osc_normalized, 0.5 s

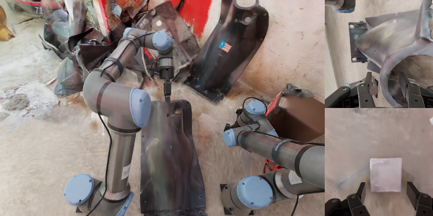R 332 -398 17, 0 0 -100, -37 -93 0, 66. L 419 -1 239, -82 -6 -57, 57 5 -82, 45. Camera -134 40 980, 57 -2 -82, 1 -100 3

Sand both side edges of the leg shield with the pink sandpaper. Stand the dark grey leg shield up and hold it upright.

[0.000, 0.000, -0.014, 0.000, 0.000, 0.000, -0.52, -0.032, -0.002, -0.027, 0.000, 0.000, 0.000, -0.02]
